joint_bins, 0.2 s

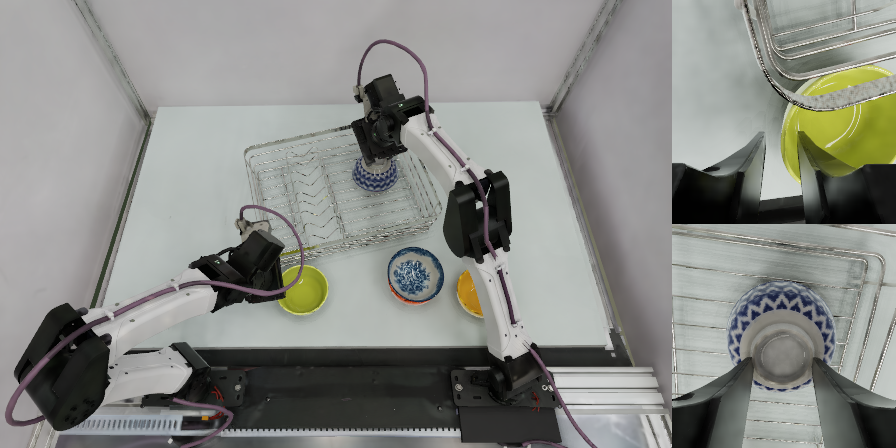R joints 24 139 132 -52 1 1, 514 -74 101, 48 20 -86, 39 -92 0, 48. L joints -41 68 34 -28 -12 -44, 195 154 53, 48 -15 -86, 7 -98 20, 26. Camera -176 -5 945, 51 3 -86, 1 -100 -3

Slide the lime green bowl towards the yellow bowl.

128 126 125 130 128 126 194 128 128 128 128 128 127 0
